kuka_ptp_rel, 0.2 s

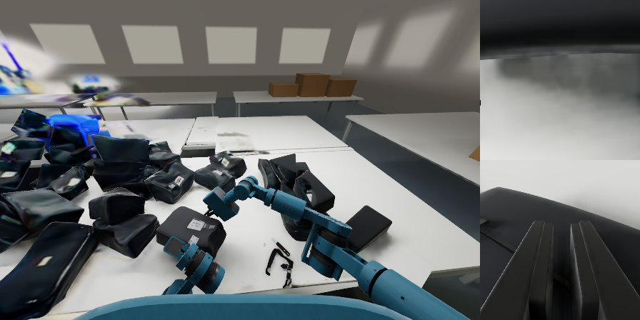R joints 155 -110 21 48 71 -56 -102, 519 157 119, 7 67 -74, -32 -69 -65, 6. L joints -87 -112 158 -117 57 128 -9, 358 210 102, 43 29 -85, -26 -87 -43, 68. Torso joints 269. Base. Camera 56 2 744, 83 0 -56, 0 -100 0

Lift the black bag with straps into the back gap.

R: PTP_REL {A1 0.17, A2 0.22, A3 0.01, A4 0.32, A5 0.03, A6 -0.14, A7 0.14}
R: GRIP(5.6)
L: PTP_REL {A1 -0.24, A2 -0.16, A3 0.02, A4 0.05, A5 -0.04, A6 0.12, A7 0.16}
L: GRIP(68.2)
